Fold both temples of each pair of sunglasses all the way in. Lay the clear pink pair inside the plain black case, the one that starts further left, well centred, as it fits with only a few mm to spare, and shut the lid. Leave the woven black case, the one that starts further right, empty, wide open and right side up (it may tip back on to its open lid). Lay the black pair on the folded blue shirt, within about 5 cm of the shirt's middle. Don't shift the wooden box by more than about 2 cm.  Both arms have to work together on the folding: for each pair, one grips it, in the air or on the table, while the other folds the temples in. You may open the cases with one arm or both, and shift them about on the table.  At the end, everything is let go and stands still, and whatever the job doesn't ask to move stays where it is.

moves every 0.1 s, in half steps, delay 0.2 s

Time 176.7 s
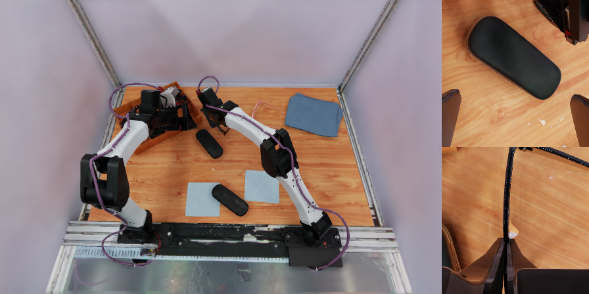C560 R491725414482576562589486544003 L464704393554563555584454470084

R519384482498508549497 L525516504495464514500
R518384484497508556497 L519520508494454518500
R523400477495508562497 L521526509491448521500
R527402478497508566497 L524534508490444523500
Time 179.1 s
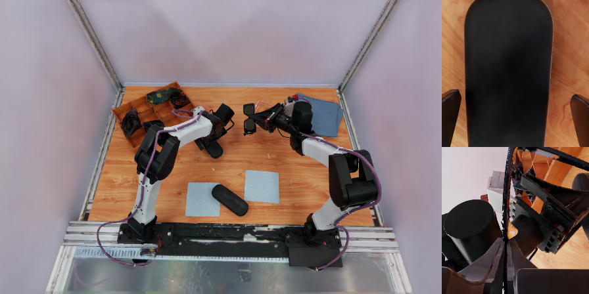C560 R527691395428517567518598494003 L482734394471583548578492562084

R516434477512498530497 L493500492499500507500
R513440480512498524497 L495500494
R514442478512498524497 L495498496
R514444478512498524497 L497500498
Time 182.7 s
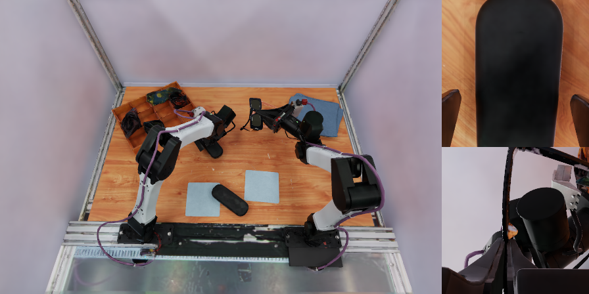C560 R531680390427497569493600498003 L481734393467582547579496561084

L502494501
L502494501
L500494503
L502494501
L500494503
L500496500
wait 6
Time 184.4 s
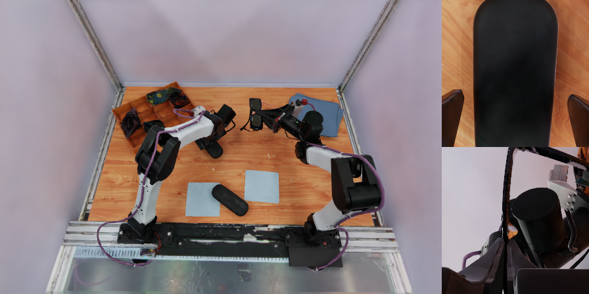C560 R531680390427497569493600498003 L481733394468582548579495561074

L498502499499500502489
L498502499500500500495
L498502499500500500495
L498502499500500500495
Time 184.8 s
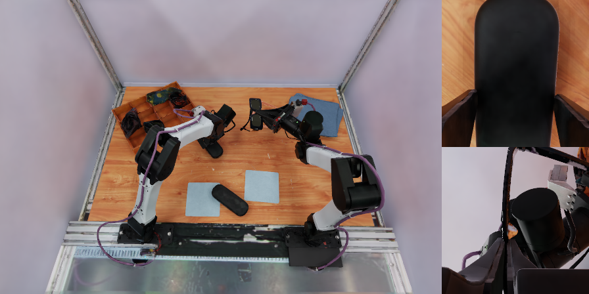C560 R531680390427497569493600498003 L481733394468582548579495561059

L494500495497510508505
L486496492493520512500
L478492486489532517500
L472490481486542525500
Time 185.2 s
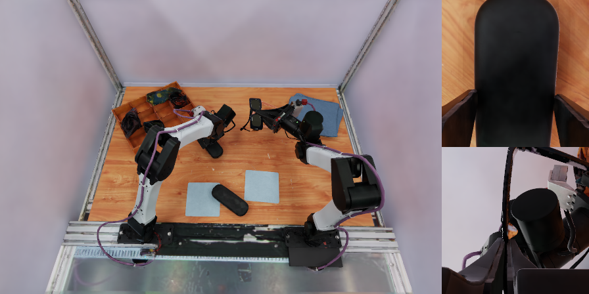C560 R531680390427497569493600498003 L481733393468581549580495560059

L470490479485546529500
L474488482485548529500
L474490485487548533500
L474488485487546536500
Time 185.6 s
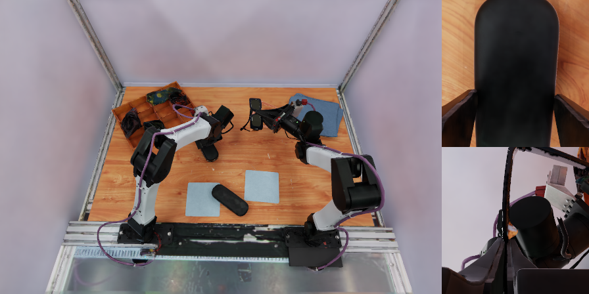C560 R531680390427497569493600498003 L478732390469581549588506546059

L475488486489546540500
L474488488490546543500
L477486487493542548500
L479484488495540552500
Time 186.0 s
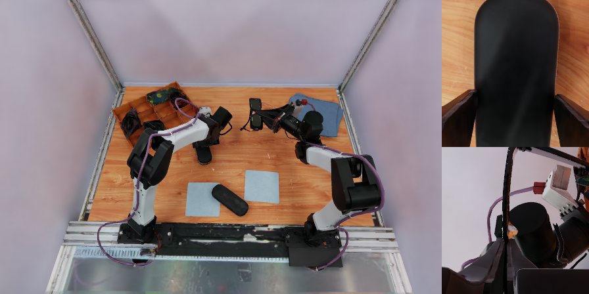C560 R531680390427497569493600498003 L475731388469581550594520527059

L482482491498536554500
L479484488499532557500
L477488487498528562500
L477492487498524564500
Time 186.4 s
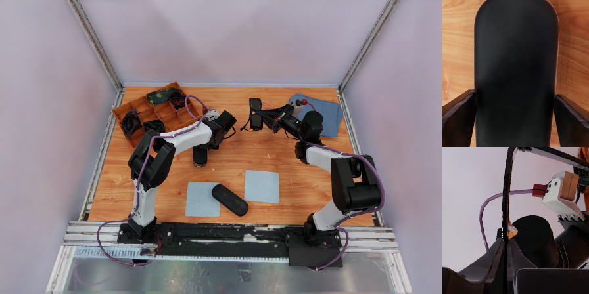C560 R531680390427497569493600498003 L475729386465576554593536508059

L482498491497516566500
L487502497498510564500
L489498504499506550500
L484494505502502537500
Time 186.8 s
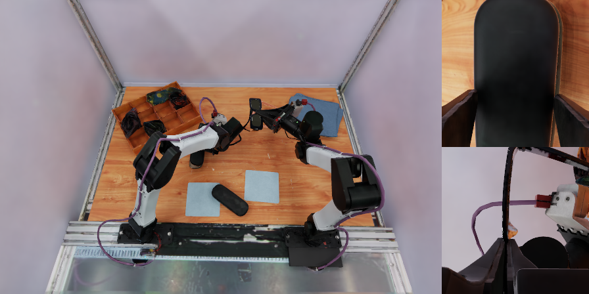C560 R531680390427497569493600498003 L474727384456568559583556498059

L481490505503502525500
L487490507502500520500
L491492508502500517530
L491494508503502515530
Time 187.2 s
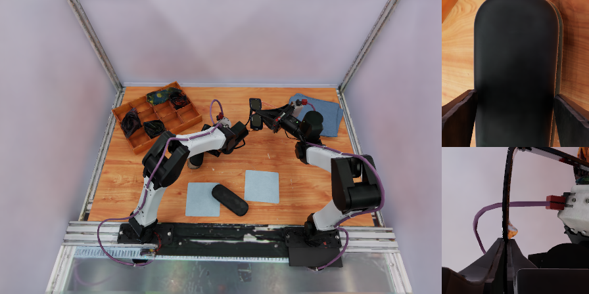C560 R531680390427497569493600498003 L474728383449563559576565496059

L492498507503502512524
L495504504501502508500
L497506500499500507500
L500506500
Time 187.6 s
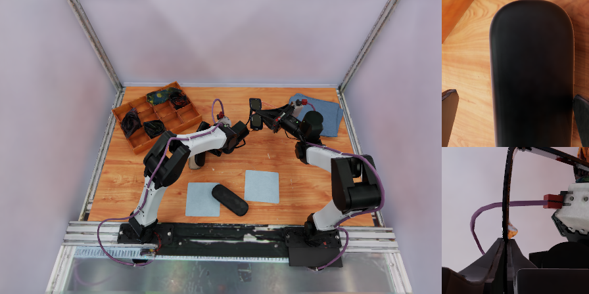C560 R531680390427497569493600498003 L473726384446559560573568498088

hold
L510486497499500494500
L518474499500500490500
L533452500500500480500
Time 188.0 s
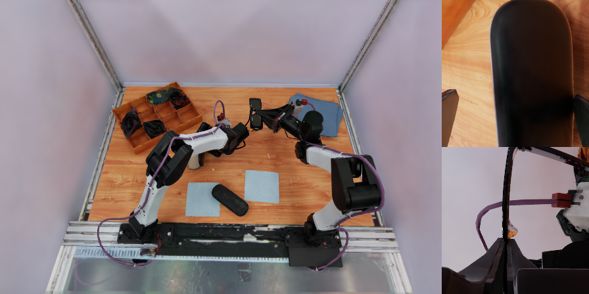C560 R531680390427497569493600498003 L473728384444558560570571497088

L545434497501500470500
L543434490498500458500
L534436483495500448500
L521446476494502437500
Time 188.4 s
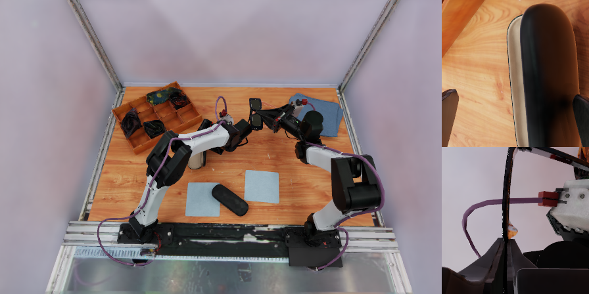C560 R531680391427497569493600498003 L476723386446559560572569497088

L511456476491502430500
R501508498 L504468478491502424500
R500508497 L502480481488504425500
R500508497 L507490485487506426500
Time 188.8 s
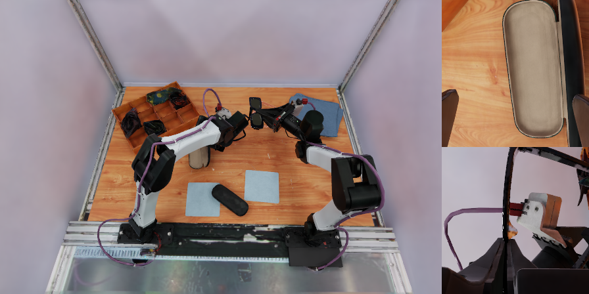C560 R531679391427496569493600498003 L477714382461570559585552495088

R500508497 L515494484487508426500
R501508498 L536488483488510425494
R501506498 L551482484489510423494
R500506497 L565478482490512421487
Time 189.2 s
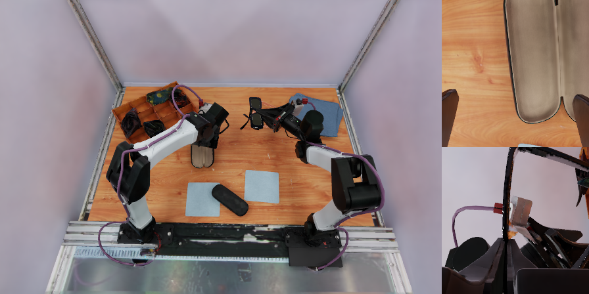C560 R531679391427496569493600499003 L472711379481582554596526494087

R500506497 L573476481493512421491
R500506497 L574476479491510420486
R501506498 L578470482491508420491
R501504498 L578464485493508418486
